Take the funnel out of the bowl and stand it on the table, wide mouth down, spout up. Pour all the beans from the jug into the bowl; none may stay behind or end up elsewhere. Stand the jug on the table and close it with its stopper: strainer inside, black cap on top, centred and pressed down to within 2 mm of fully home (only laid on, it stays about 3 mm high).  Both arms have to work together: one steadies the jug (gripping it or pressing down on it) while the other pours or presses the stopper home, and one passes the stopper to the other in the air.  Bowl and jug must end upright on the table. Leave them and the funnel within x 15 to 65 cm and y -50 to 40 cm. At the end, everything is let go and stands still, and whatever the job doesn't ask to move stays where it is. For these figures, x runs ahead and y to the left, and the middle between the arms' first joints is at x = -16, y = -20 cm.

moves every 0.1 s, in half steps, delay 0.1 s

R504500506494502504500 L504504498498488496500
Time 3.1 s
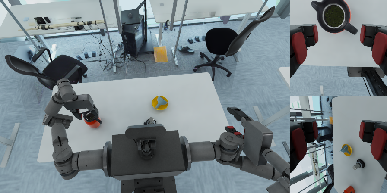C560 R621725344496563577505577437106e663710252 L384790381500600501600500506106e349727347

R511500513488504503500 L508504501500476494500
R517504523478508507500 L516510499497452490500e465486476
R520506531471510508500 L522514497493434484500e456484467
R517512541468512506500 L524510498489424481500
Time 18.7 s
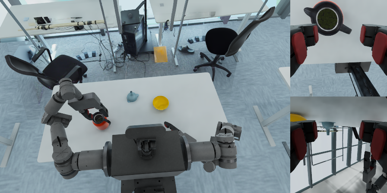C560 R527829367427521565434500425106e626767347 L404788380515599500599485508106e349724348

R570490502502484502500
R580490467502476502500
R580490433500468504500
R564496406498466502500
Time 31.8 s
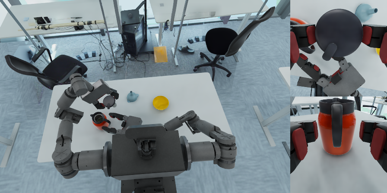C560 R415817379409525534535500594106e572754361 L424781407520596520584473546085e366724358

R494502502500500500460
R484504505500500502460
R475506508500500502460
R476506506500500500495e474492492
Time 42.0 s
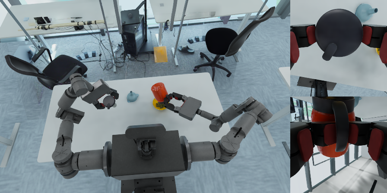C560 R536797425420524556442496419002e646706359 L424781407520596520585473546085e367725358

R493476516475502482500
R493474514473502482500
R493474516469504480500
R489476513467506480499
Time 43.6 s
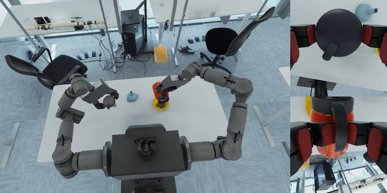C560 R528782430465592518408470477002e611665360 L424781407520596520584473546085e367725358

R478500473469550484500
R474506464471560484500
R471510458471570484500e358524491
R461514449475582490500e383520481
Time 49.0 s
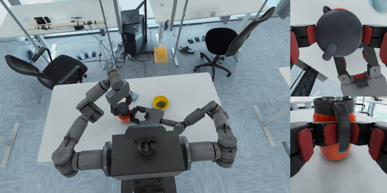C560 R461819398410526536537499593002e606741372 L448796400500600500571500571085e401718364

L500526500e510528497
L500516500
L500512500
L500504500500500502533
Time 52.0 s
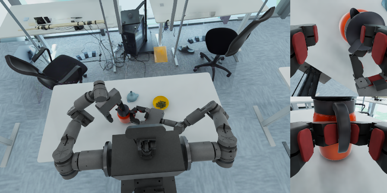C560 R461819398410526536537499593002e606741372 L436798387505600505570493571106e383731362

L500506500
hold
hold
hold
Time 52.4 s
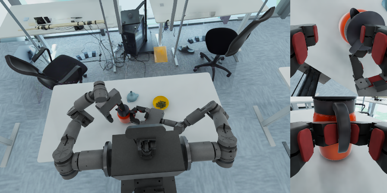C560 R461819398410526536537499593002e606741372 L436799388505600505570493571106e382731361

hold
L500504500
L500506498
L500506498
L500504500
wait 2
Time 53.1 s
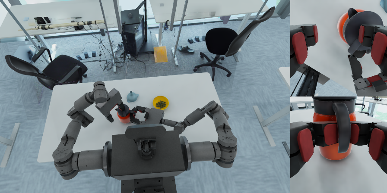C560 R461819398410526536537499593002e606741372 L437799388506600506570491571106e382732361

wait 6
R497500488 L500500498
R495500478 L500498498
R494500472
R494498470
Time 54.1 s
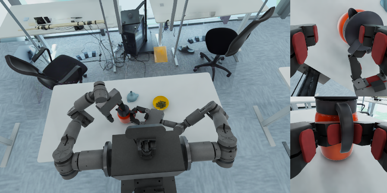C560 R460819396411526537538500593001e605741371 L437799388506600506571492570106e382731361

R495498480
R497498490
R498498496
R498498496
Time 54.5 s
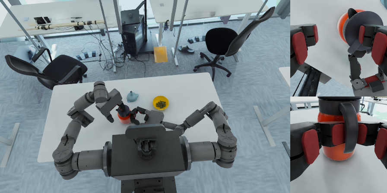C560 R460819394411526537538500592002e605742371 L437799387506600505572492569106e383731361

R496498496
R498498496
R498496496
R498498496
R506502496 L496500500
R514504497 L498498500
R520502493502500500531
R525502488502500500531 L496500502
R531502492500500500540
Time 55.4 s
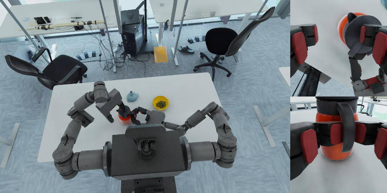C560 R463818395411525538539499592017e607743371 L436799387505600505571493570106e383731361

R500500500500500500540 L500500500500500500500
R500500500500500500540 L500500500
R505506490500498500540
R501498492502498500526
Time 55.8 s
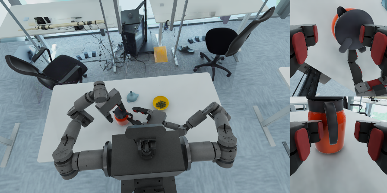C560 R465818394411524538539500592091e609742370 L436799388505600505571493570106e382731361

R514500501500500498511 L500490500
R528500506 L498480500
R542502509 L490462499
R549500511 L482446499
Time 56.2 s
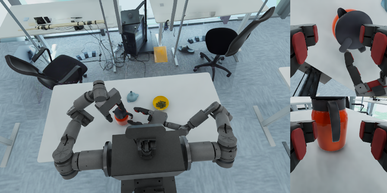C560 R468818393411525537538501592106e612741370 L435796388505600505571493570106e382729362

R554490497 L474450498
R555480483 L468462498
R551466481 L472476498e470474498
R547456485 L476486498e470478496
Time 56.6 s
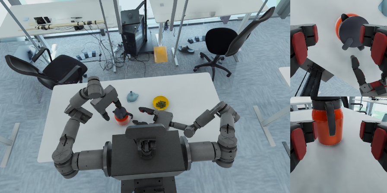C560 R479816391411525537538501592106e620737369 L430787387505600505571493570106e380724362

R527472492 L486492499
R510492501 L492496499
R504502502 L496498500
hold
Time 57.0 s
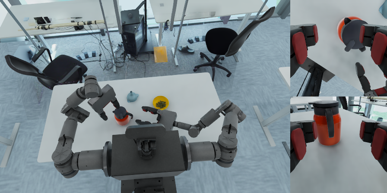C560 R484811391411525538539501592106e626733369 L428786387505600505571493570106e377721362

hold
hold
hold
hold
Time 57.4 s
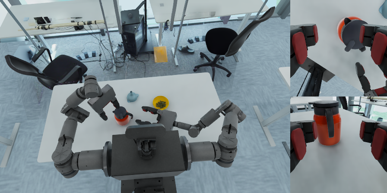C560 R484811391411525538539500592106e626733369 L428786387505600505571493570106e377721362

hold
hold
hold
hold
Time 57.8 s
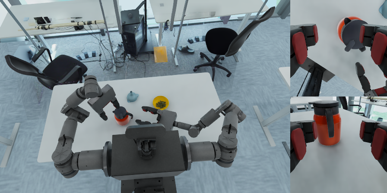C560 R484811391411525538539500592106e626733369 L428786387505600505571493570106e377721362

hold
hold
hold
hold
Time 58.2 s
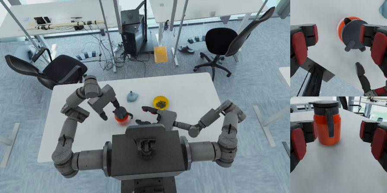C560 R484811391411525538539500592106e626733369 L428786387505600505571493570106e377721362

done
